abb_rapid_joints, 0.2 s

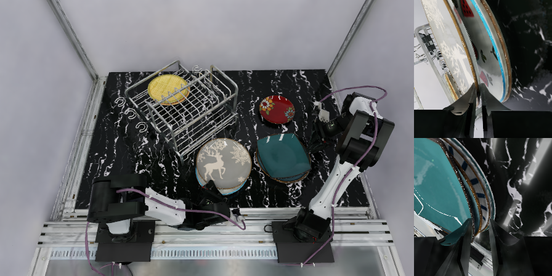R joints -28 125 93 -76 -30 -40, 307 -388 62, -2 57 -82, 12 -82 -56, 19. L joints -86 99 34 14 -44 53, 163 4 53, 73 -41 -55, -45 31 -84, 5. Camera -169 11 963, 50 1 -86, 0 -100 -1
T_ROB_R: MoveAbsJ [-27.8,125.0,92.8,-76.5,-30.2,-40.0], vmax, fine, tool0;
T_ROB_R: g_MoveTo 18.7;
T_ROB_L: MoveAbsJ [-86.4,98.8,33.8,14.4,-44.2,52.9], vmax, fine, tool0;
T_ROB_L: g_MoveTo 5.0;

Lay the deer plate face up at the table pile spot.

T_ROB_R: MoveAbsJ [-27.4,125.8,92.9,-78.8,-32.1,-39.8], vmax, fine, tool0;
T_ROB_R: g_MoveTo 19.7;
T_ROB_L: MoveAbsJ [-87.2,96.5,32.9,18.0,-47.2,54.1], vmax, fine, tool0;
T_ROB_L: g_MoveTo 0.0;
